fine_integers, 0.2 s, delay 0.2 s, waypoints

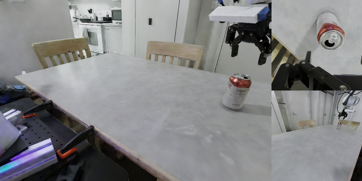R 608 -436 178, 21 -14 -97, 58 81 1, 88. Camera 26 -421 308, 71 53 -47, 60 -80 0
60816,-43581,17808,8819,27527,-999,8820

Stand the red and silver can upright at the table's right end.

60041,-43210,18845,8868,27578,-1142,8820
